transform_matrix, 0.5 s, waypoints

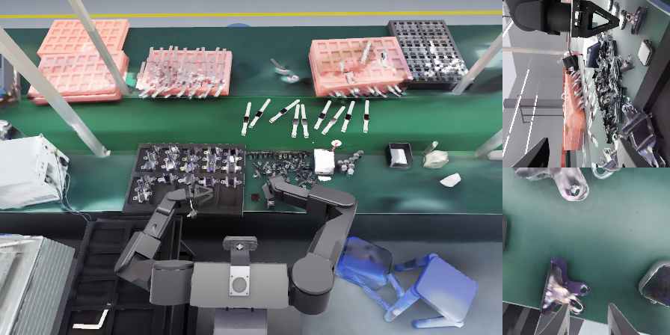R 440 -126 53, 0 -1 -100, 30 -95 1, 26. L 421 176 142, 26 -96 -12, -12 9 -99, 45. Camera -86 -47 1352, 47 3 -88, 2 -100 -2
right matrix: 0.954 0.298 -0.004 0.440 0.298 -0.954 -0.011 -0.126 -0.007 0.009 -1.000 0.053; gripper: 0.026
left matrix: -0.960 -0.117 0.256 0.421 -0.267 0.092 -0.959 0.176 0.089 -0.989 -0.119 0.142; gripper: 0.045

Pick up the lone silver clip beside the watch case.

right matrix: 1.000 0.017 -0.007 0.400 0.017 -1.000 -0.008 -0.100 -0.008 0.007 -1.000 0.067; gripper: 0.027
left matrix: -0.960 -0.117 0.256 0.421 -0.267 0.092 -0.959 0.176 0.089 -0.989 -0.120 0.142
